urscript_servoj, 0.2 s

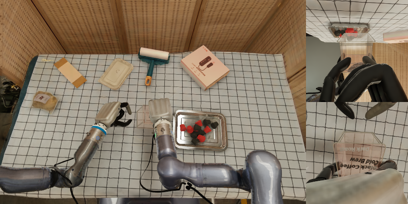R joints 69 -105 43 -94 2 79 -88, 449 -14 131, 0 23 -97, 99 10 2, 68, tips -2 87 130, -8 143 144, -23 81 103, -33 82 79, -50 83 72. L joints -53 -85 -14 -99 33 60 17, 445 86 135, 8 -89 -45, 100 8 1, 21, tips 14 94 114, 37 113 139, 35 78 87, 45 82 71, 57 84 57. Camera 223 -8 857, 37 0 -93, 3 -100 1
servoj([1.2072, -1.8316, 0.7447, -1.6386, 0.0303, 1.3874, -1.5336]) # right
rq_move(91) # right
set_thumb([-0.002, 0.087, 0.130]) # right
set_index([-0.008, 0.143, 0.144]) # right
set_middle([-0.023, 0.081, 0.103]) # right
set_ring([-0.033, 0.082, 0.079]) # right
set_little([-0.050, 0.083, 0.072]) # right
servoj([-0.9207, -1.4919, -0.2436, -1.7307, 0.5782, 1.0446, 0.2965]) # left
rq_move(204) # left
set_thumb([0.014, 0.094, 0.114]) # left
set_index([0.037, 0.113, 0.139]) # left
set_middle([0.035, 0.078, 0.087]) # left
set_ring([0.045, 0.082, 0.071]) # left
set_little([0.057, 0.084, 0.057]) # left

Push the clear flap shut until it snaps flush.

rq_move(202) # right
servoj([-0.9081, -1.4688, -0.2405, -1.7388, 0.5913, 1.0315, 0.2843]) # left
rq_move(205) # left
